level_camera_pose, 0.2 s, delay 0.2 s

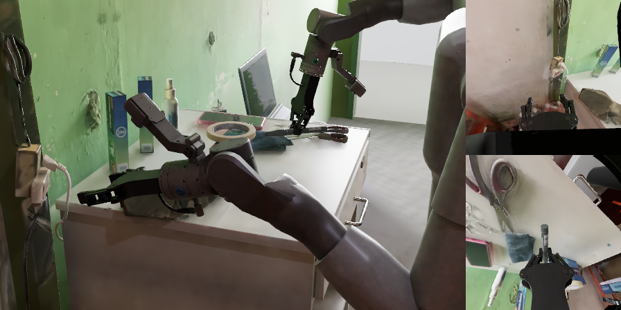R 151 503 1396, -24 97 -8, 27 -1 -96, 14. L -209 426 904, -85 30 44, 46 0 89, 72. Camera 572, 0 38 93, 100 0 0
R538626599476597492527499404014 L448606476415530544546500589072

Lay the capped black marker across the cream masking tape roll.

R537619598475597492528500404000
